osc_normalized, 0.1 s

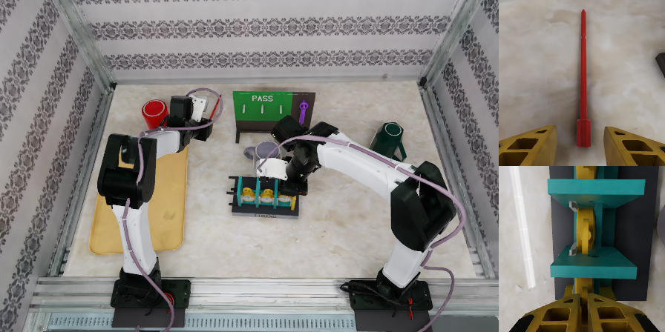R 250 -47 116, 0 26 -97, 100 -7 -2, 4. L 518 209 55, 71 -20 -67, -27 -96 -1, 32. Camera -185 17 963, 51 3 -86, 1 -100 -3

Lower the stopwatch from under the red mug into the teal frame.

[0.002, 0.002, -0.020, -0.005, 0.007, 0.000, 1.00, 0.000, 0.000, 0.000, 0.000, 0.000, 0.000, 0.33]
